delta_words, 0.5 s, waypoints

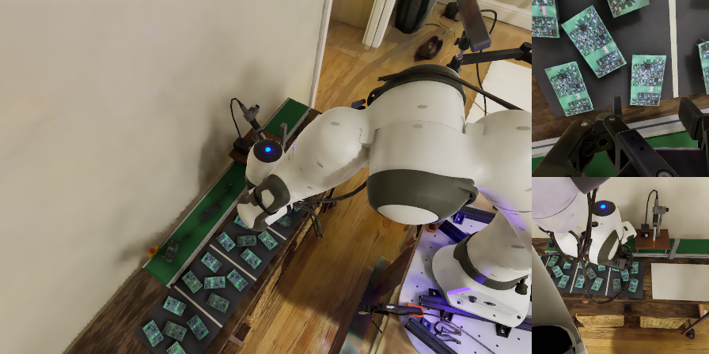R -35 926 470, -12 98 13, -75 0 -66, 57. Camera 993, 0 86 51, 100 0 0

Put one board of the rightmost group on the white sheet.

R left 1 down 4 ccw 1 close 1
